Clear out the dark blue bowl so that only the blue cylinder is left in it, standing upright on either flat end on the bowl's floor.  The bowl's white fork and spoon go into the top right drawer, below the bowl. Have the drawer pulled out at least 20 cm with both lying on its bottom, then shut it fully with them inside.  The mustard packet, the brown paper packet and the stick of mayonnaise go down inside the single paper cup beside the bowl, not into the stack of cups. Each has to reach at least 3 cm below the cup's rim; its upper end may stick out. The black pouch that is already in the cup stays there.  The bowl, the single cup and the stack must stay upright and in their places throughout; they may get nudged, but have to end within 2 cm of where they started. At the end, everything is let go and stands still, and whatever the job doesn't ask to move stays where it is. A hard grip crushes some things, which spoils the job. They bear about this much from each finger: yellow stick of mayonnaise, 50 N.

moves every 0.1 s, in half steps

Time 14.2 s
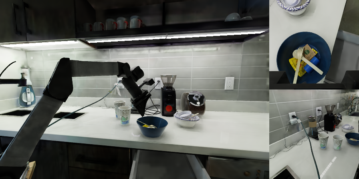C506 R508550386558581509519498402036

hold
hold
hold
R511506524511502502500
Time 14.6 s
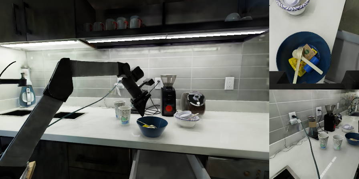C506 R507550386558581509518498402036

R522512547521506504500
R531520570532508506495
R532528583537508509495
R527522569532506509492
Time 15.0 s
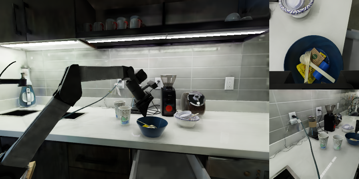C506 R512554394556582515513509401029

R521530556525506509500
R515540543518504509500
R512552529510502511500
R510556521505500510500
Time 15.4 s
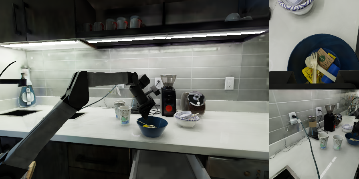C506 R514562400551584518509515402025

R507544514503500507500
R507532512504500505500
R506522509503500502500
R506522509502498504500
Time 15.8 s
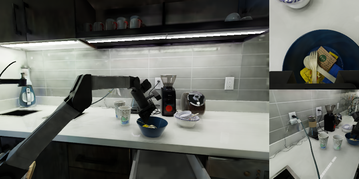C506 R514567400549586516508514401025

R505526508
R506526506502498504500
R502520504
R502520504502498504500
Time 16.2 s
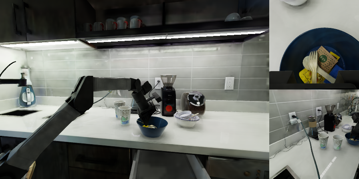C506 R514570401548586516508514401025

R502526504
R501528503500498504500
R501522503
R502518504
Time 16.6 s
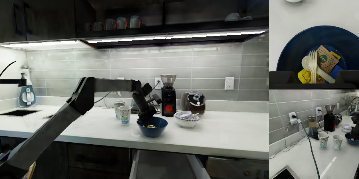C506 R514572401547587515508513401025

R503512502
R503508502
R503504502
R503504502
R502504504
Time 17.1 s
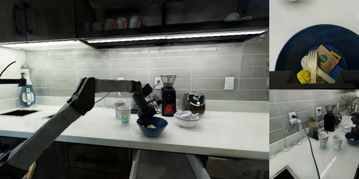C506 R514573401546587515508513401025

R502504504
R501504503
R499504502
R498506499
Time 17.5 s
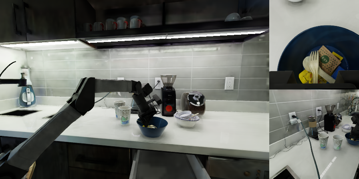C506 R514573402546587517509514401025

R498506496
R498506496
hold
hold
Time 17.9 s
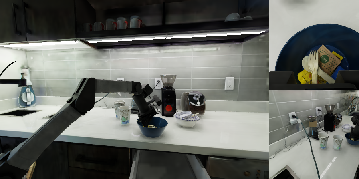C506 R514574402546587516509514401025

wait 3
R500496500500500500495
R500498500500500500495
R500498500500500500490
R500496500500500500492
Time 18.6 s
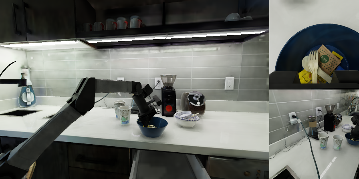C506 R514574402546587516509514401018

R500496500500500500491
R500498500500500500495
R500498500500500500495
R500498500500500500495
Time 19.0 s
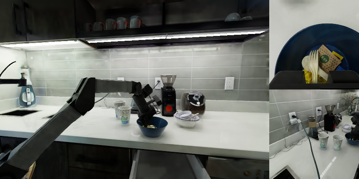C506 R514574402546587516509514401008

R500478500502500497505
R500460500506500494500
R500438500508500491500
R500416500510500488500
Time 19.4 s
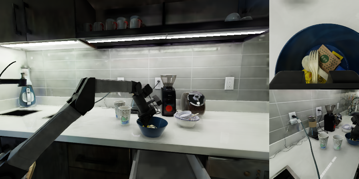C506 R514574402546587516509514401008

R495386497513500484500
R492360495515500481500
R488344490515500481500
R486344489515500481500
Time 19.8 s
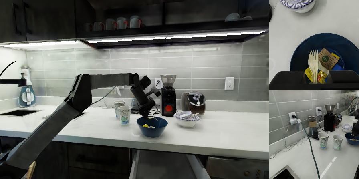C506 R514559402551583521510519402008

R484372485511502486500
R479404481507502493500
R480442480
R484466485
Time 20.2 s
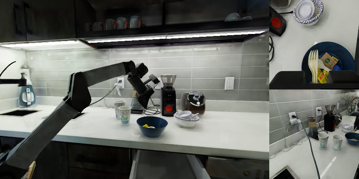C506 R513545401556579525511523403008

R486488489
R489488491
R494486494
R498486496
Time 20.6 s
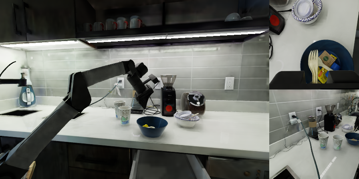C506 R512545400555580524511522403008

R497490498
R498490499
R498492499
R498490499
R498492499
R499492497
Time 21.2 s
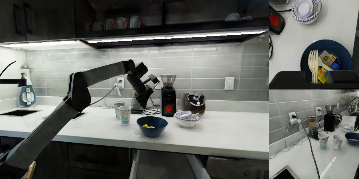C506 R512545400555580524511522403008

R498492499
R502492501
R502494501
R504496500
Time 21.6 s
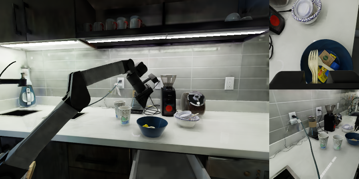C506 R512544400555580524510522403008

R502498501
R502498501
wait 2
R511492476498500496500
R520486451497500493500
R529482426495498492500
R540476412496498488500
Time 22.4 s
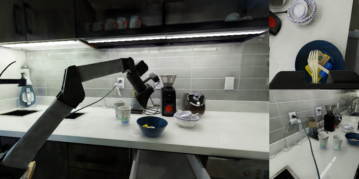C506 R513542392556580522509520403008

R545476412497496486500
R531486444497494491500
R528500449495492490500
R529514445493492488500
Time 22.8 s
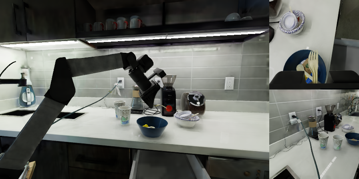C506 R519540380561577520509518402008

R528522430492492490500
R531510444495494490500
R539514444495494482500
R535528449494494480500
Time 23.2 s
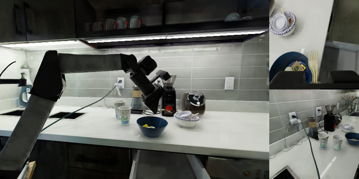C506 R522543369564575517510514402008

R531544441491494480500
R540550442491494477500
R546552444490494475500
R542550453490494475500
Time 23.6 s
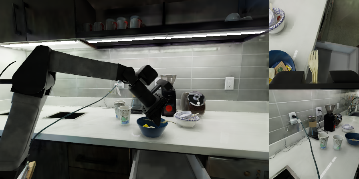C506 R524553358568572514511509401008

R539552461490494475500
R537554464493494474500
R537554464492494476500
R536560466494496477500
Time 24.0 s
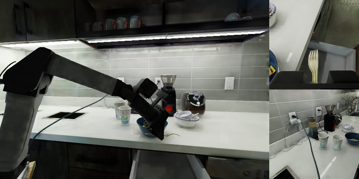C506 R526563353572568513513504401008

R536564471494496477500
R532572473494496480500
R526552481495496485500
R526562486496496488500
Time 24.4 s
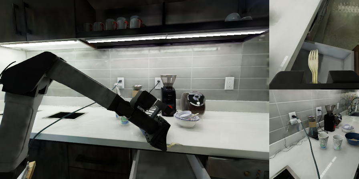C506 R528572348579561512514501401008

R523580491495496492500
R514612490495498497500
R505606489493498503500
R504604491495498504500
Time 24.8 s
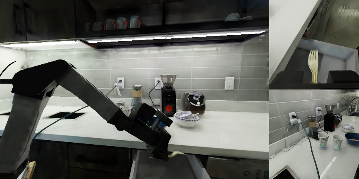C506 R529584348580559512515500401008

R509596494
R509604494
R503594492
R498600492
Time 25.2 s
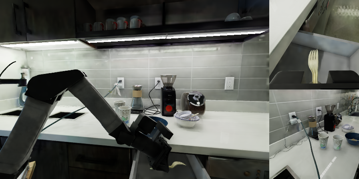C506 R530595347580558512515500401008

R500598493
R502604494
R495612492
R494608491
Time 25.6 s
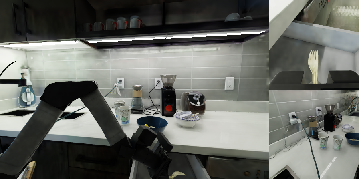C506 R531605348581558512515500401008

R495592492
R495582492
R494562491
R494546491
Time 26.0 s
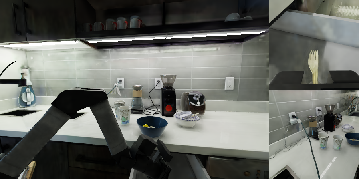C506 R531615348581557512515500401008

R492536490496498502522
R491534492496498502522
R488538490497498505515
R483542489495498508500
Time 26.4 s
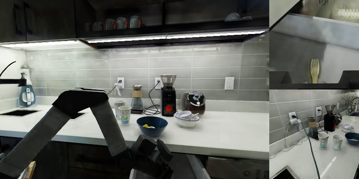C506 R532615348582555512515500401031

R482540488496500509500
R485528493496500507500
R492512497
hold
